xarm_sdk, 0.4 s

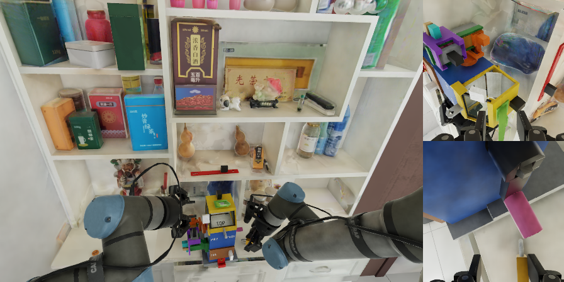R 459 -109 39, 12 35 -93, 94 -33 0, 52. L 396 110 299, 61 -51 -61, 73 8 67, 36. Camera -95 108 817, 86 -9 -50, -8 -100 3
right.set_servo_cartesian([458.7, -109.3, 39.4, 180.0, -21.7, 70.4])
right.set_gripper_position(502)
left.set_servo_cartesian([396.2, 110.3, 298.9, 132.0, 25.0, 70.8])
left.set_gripper_position(348)

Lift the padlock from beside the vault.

right.set_servo_cartesian([454.2, -108.6, 39.9, 179.9, -21.7, 70.5])
right.set_gripper_position(508)
left.set_gripper_position(352)
